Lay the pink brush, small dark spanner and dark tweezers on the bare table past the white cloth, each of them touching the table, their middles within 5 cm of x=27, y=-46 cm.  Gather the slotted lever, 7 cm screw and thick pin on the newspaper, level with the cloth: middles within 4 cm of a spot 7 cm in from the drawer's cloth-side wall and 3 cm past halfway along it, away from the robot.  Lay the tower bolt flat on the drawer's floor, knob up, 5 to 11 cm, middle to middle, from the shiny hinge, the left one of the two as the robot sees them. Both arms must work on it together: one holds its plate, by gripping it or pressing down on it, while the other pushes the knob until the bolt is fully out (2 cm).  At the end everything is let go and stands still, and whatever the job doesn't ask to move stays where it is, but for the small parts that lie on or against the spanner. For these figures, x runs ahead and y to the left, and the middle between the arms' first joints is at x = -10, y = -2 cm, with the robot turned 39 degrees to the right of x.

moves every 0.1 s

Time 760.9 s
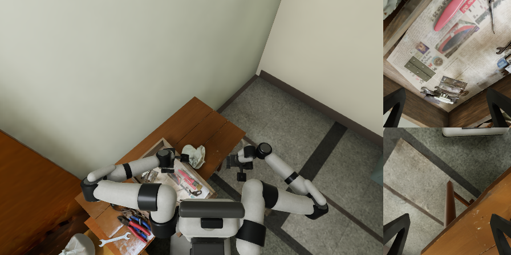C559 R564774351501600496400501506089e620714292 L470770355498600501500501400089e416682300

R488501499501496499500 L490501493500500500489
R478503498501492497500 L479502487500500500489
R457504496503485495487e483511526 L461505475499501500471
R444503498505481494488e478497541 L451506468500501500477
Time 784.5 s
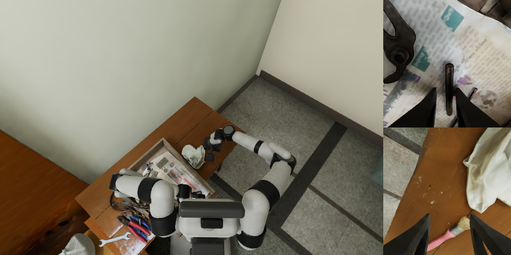C559 R530781381499600500402499521043e593696328 L491809316500600500488500401021e427712314

L501500498
L501500497
L501500497
L501500497
L501500498
hold
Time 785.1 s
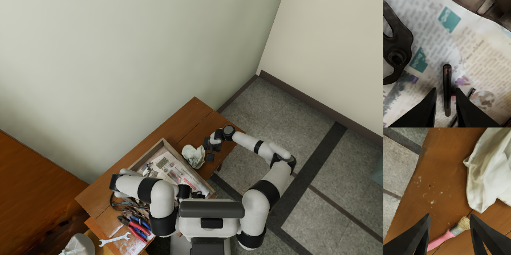C559 R530781381499600500402499521043e593696328 L491809315500600500488500401021e427712314

hold
hold
L500500500500499500478
L500500500500499500478
L500500500500499500491
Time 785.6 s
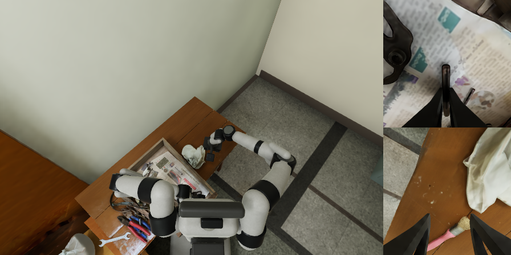C559 R530781381499600500402499521043e593696328 L491809315500600500488500401007e427712314

L500500501500500500493
L500500501500500500493
L499500501500500500493
L500492501
L500484501
L500480500
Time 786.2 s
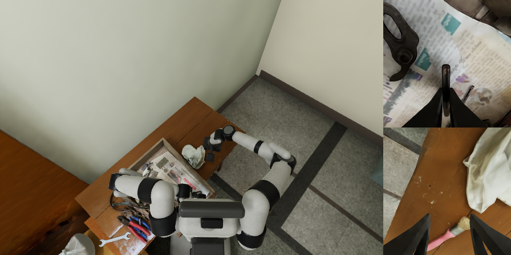C559 R530781381499600500402499521043e593696328 L492805315501600500488501401007e427711314

L497482499
L497489498
L497496498
L497500497
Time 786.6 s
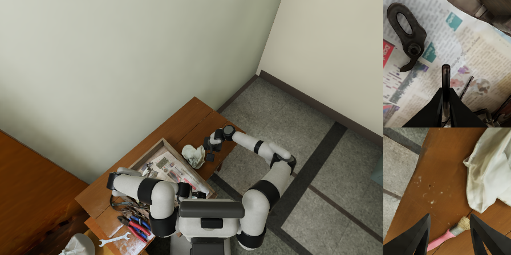C559 R530781381499600500402499521043e593696328 L492802316501600501488501401007e426708314

L497500497
L497500497
L497500497
L498500497
L499500498
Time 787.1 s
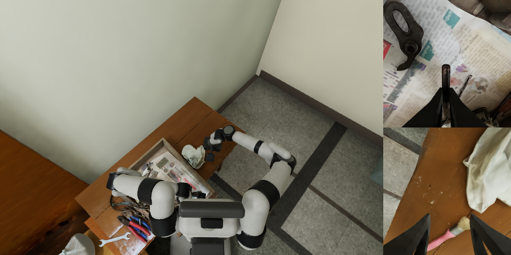C559 R530781381499600500402499521043e593696328 L492802316501600500488500401007e426707314

hold
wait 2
L496499510500505500493
L493498520500510500493
L486496546503518500493
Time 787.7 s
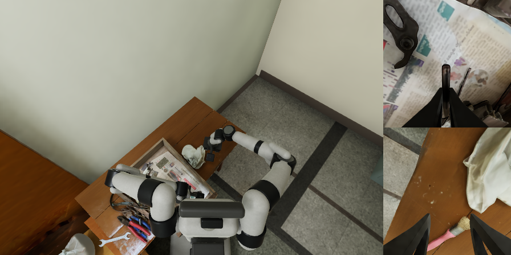C559 R530781381499600500402499521043e593696328 L490801316500600496482497402007e426702315

L483495561503524500493
L478496569503528500493
L478499571504530500493
L478504562503528501493
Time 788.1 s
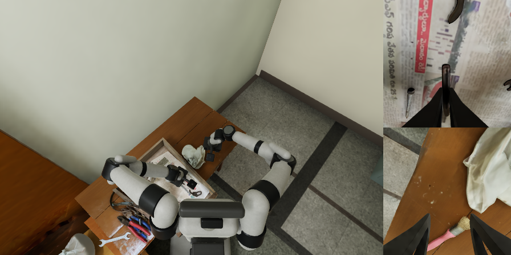C559 R530781381499600500402499521043e593696328 L483801340501600499447499415007e430684318

L482507554501525501493
L491509539500518500493
L496510528501512499493
L499515512501506499493
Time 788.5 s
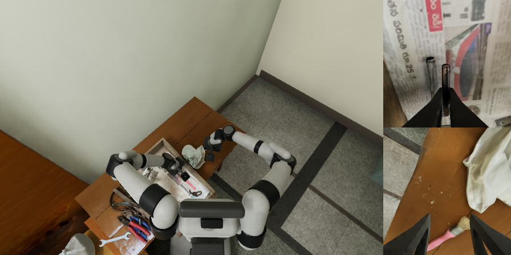C559 R530781381499600500402499521043e593696328 L476804357499600500428499431007e433684322

L503519503500503499493
L504512502
L505504504
L504500505
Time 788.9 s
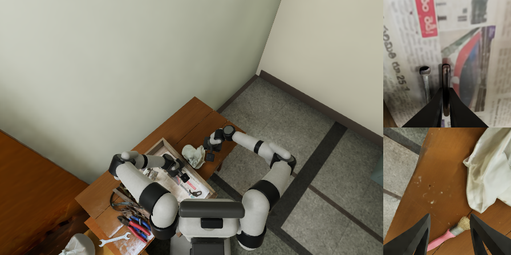C559 R530781381499600500402499521043e593696328 L476809356499600498426498433007e434688323

L504500505
L502500503
L501500501
hold
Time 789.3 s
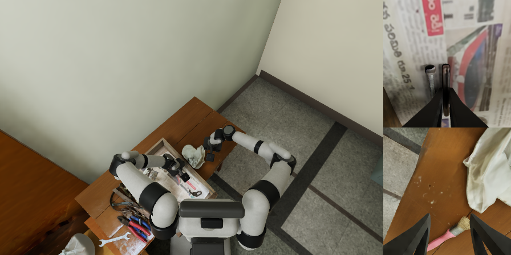C559 R530781381499600500402499521043e593696328 L477809357500600499426499433007e434688323

hold
L500500500500500500514
L500500500500500500507
L500500500500500500505
hold
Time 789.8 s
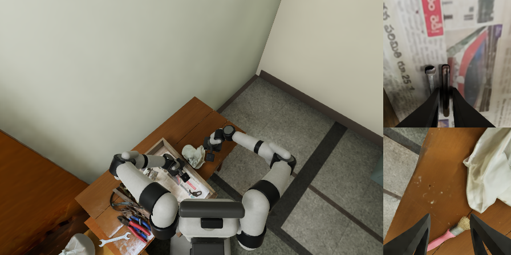C559 R530781381499600500402499521043e593696328 L477809357500600499426499433014e434688323

hold
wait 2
L501488500
L501477500
L507476492500493500507
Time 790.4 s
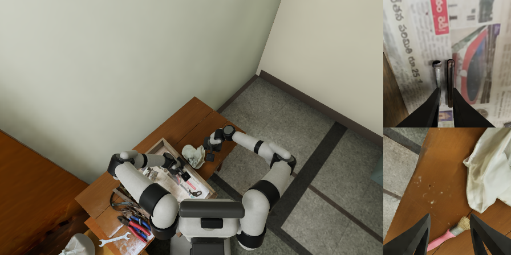C559 R530781381499600500402499521043e593696328 L478804358501600501426501432015e434685322

L510482484499486501507
L521489469498476501519
L528492460498470500515
L534495455498467499519
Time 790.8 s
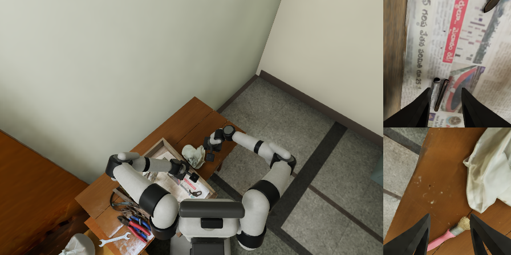C559 R530781381499600500402499521043e593696328 L487798348500600501454501411036e433687321

L536496455498466499512
L537500454498466500507
L540504450497467499500
L534508451496472498500
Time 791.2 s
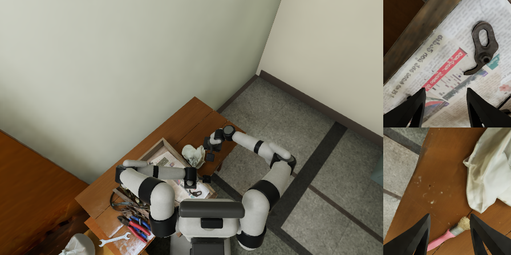C559 R530781381499600500402499521043e593696328 L499796337499600505497505400044e433708322

L528509453495477498500
L519515464494487499500
L512517480497494500500
L504511493499497502500
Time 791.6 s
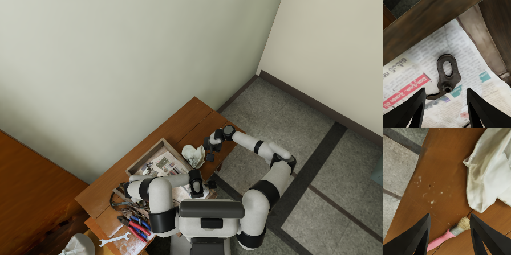C559 R530781381499600500402499521043e593696328 L507802324503600500518500402044e436733312

L501503494
L500499498
L499499498
L499499498
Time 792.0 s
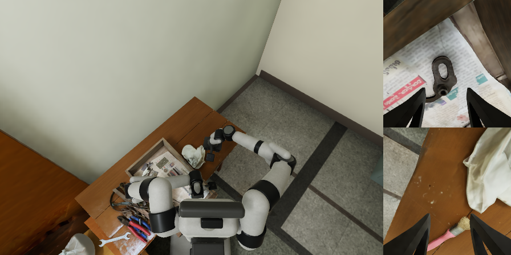C559 R530781381499600500402499521043e593696328 L507803324502600499518499402044e436734312

hold
hold
hold
L499505500500500500500
L497510500
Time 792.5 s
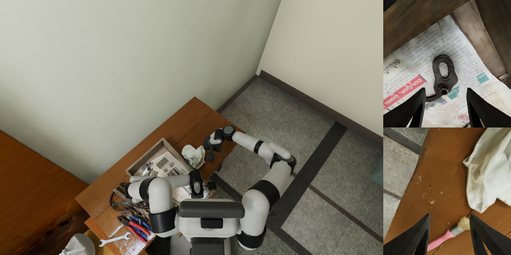C559 R530781381499600500402499521043e593696328 L507803324502600499518499402044e436733312

L498511499
L498508499e500506494
L499506499e500508493
L500506495
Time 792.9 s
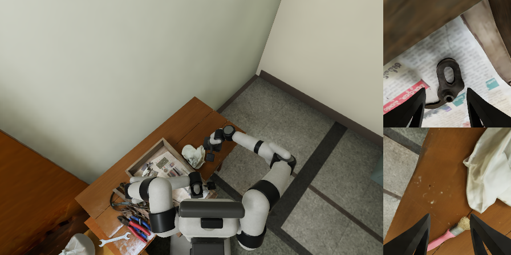C559 R530781381499600500402499521043e593696328 L506806325501600500518500402044e436734311

L501506496
L500507497
L500508497499499500500
L500506497e501506496
